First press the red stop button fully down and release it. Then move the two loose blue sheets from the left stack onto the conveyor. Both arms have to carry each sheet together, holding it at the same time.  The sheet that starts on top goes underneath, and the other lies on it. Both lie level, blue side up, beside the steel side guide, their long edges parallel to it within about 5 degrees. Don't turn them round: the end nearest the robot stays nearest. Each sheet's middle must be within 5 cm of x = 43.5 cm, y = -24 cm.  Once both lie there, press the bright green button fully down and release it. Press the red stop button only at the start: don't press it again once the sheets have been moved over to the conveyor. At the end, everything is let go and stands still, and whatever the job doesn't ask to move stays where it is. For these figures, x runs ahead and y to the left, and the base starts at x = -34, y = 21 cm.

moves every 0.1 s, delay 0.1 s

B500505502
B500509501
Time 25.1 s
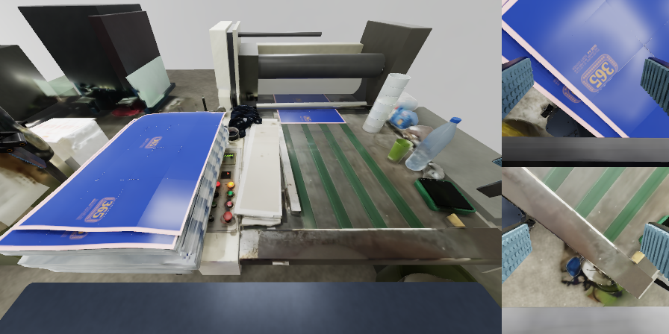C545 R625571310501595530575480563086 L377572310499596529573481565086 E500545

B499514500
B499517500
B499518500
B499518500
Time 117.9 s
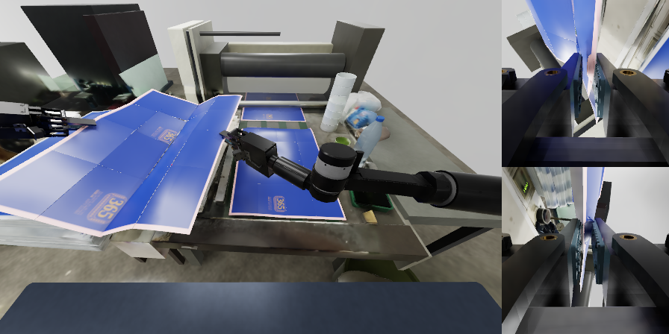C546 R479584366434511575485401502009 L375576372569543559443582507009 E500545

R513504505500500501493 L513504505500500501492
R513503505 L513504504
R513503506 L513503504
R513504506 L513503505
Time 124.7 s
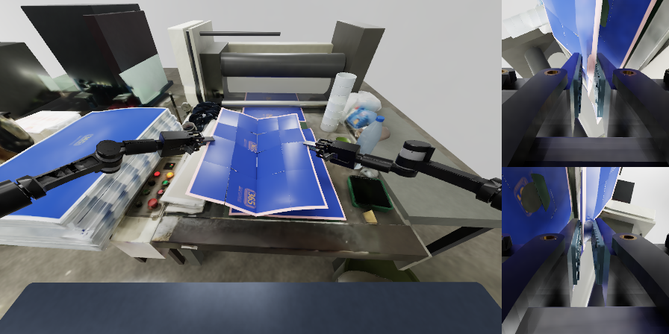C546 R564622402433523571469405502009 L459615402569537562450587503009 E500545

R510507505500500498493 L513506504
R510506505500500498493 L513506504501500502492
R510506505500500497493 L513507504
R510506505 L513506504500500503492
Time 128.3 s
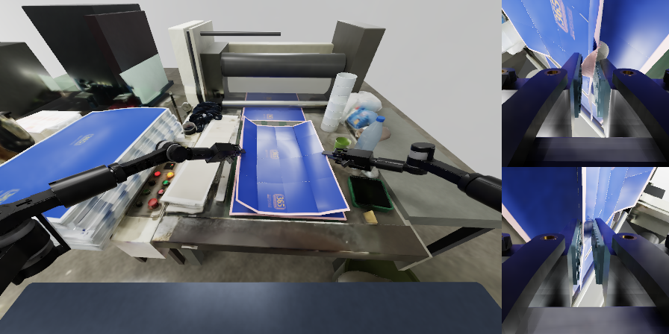C546 R597648414439537570450413503009 L492641413557552564431572504009 E500545

R500500500500499500520 L501500500500500500520
R501500500500500500506 L501500500500500500506
hold
hold
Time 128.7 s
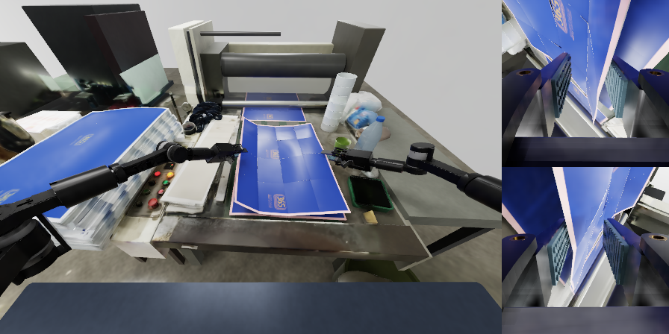C546 R596648414439537570450413502029 L492641413557552564431572503029 E500545

hold
R505497499500500500508 L496496499500500500509
R509494498500500500508 L492492498500500500509
R511494498500500500506 L490492499500500500507
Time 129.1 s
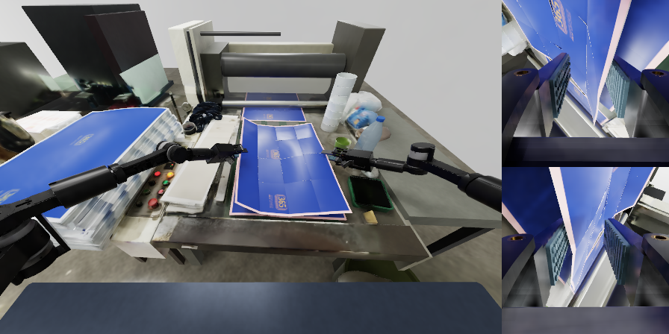C546 R597648413439537570450413503033 L492641412557552563431572504033 E500545

R510494499 L491493499
R508495498 L492494499
R507492499500500500508 L494491499500500500528
R506489499500500500508 L495488500500500500528
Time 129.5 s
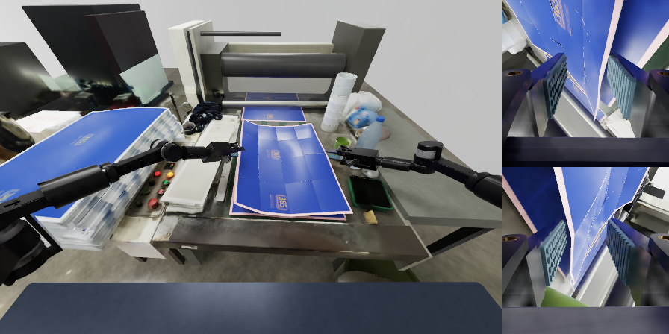C546 R601645413439537570450413503036 L489638411557552563431572503039 E500545

R506486499500500500506 L495487500500500500520
R507486499 L495487499
R504487500 L497489500500499500516
R501488500 L498490500500499500515
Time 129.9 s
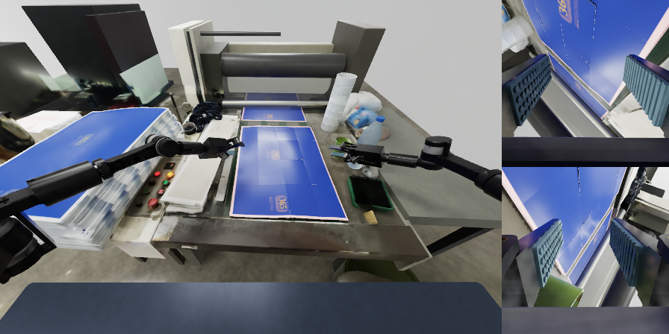C546 R603640412439538570450413503041 L487633411557552563431572503064 E500545

R500492500 L499494500501500501512
R501497500 L500498501
hold
hold
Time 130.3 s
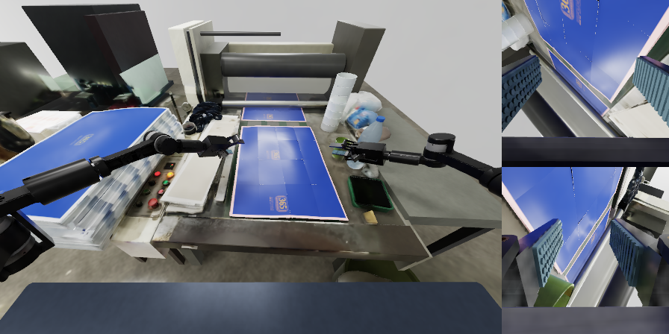C546 R603637412439537569450413503041 L487631411557552564431572503076 E500545

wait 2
L496501499498500500500
L486506496495498501500
L473511492491495502500
L457515489487492504500
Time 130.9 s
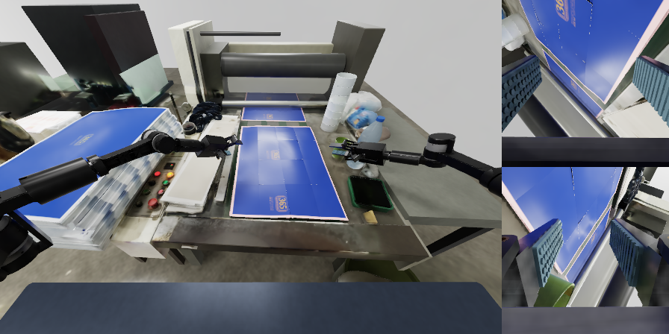C546 R603637412439537569450413503041 L483633410555556562430571497076 E500545

L444516485484488505500
L433516481483484505500
L423514477483481506500
L416511473483479507500
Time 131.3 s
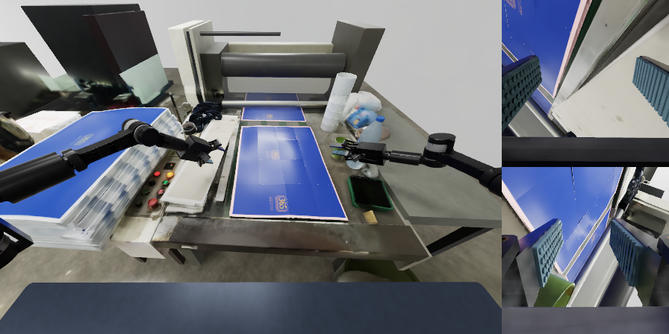C546 R603637412439537569450413503041 L458640403538574556429562466076 E500545

L412506469484477508500
L413502466485476508500
L419498465487476507500
L428495466490477506500
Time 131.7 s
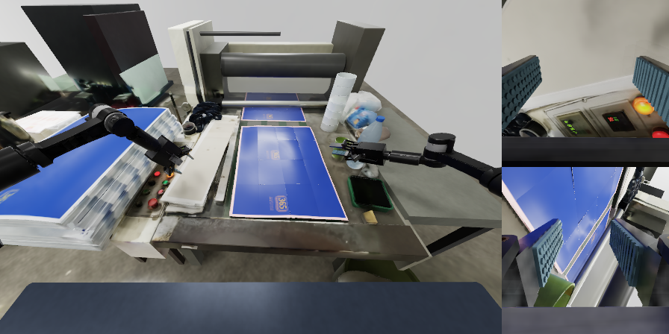C546 R603637412439537569450413503041 L422643390511589545442543431076 E500545

L440494470493480506500
L455494476495485505500
L474496485497492503500
L490498494499497501500
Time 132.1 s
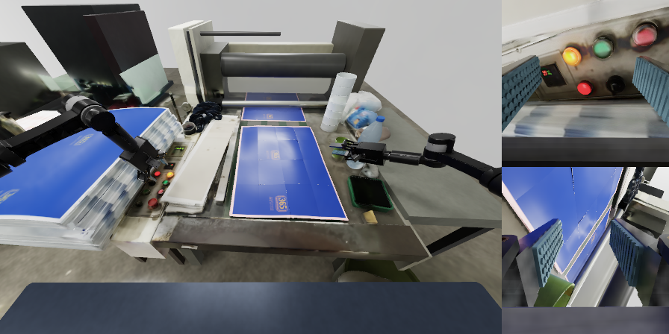C546 R603637412439537569450413503041 L399641379494593537459531414076 E500545

hold
hold
hold
hold
L500506502500500500472
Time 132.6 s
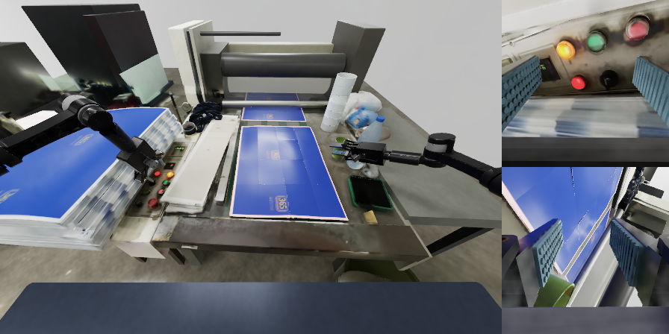C546 R603637412439537569450413503041 L398640378492593536460531414076 E500545

L499511505500500500472
L498513505500500500479
L498513505
L498513505500500500476
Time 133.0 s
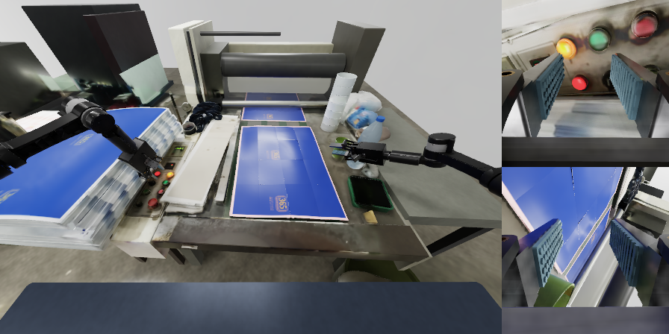C546 R603637412439537569450413503041 L397643381492593537461531413043 E500545

L499513504500500500472
L499512504500500500480
L499510504
L499509503500500500506
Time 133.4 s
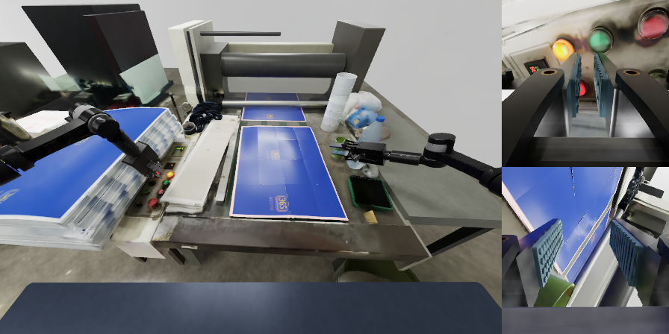C546 R603637412439537569450413503041 L396648383492593537461531413013 E500545

L499505502
L499505501500500500484
L500507501500500500484
L500507501500500500492
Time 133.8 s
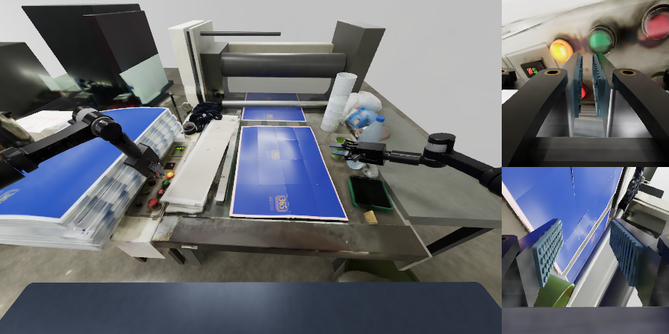C546 R603637412439537569450413503041 L396651383492593537461531413004 E500545

L500506501
L500506501
L500505501
L499504501
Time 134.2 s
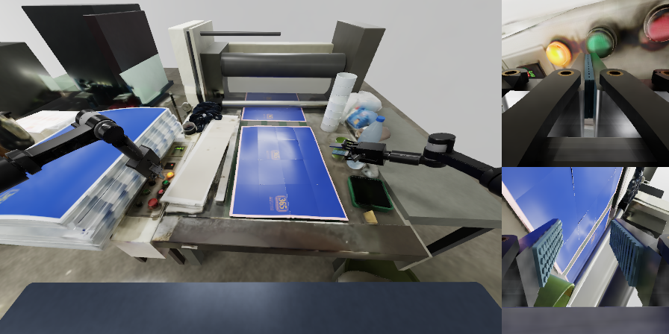C546 R603637412439537569450413503041 L396653384492593537461531414000 E500545

L499504501
L500504501
L500503501
L500503501
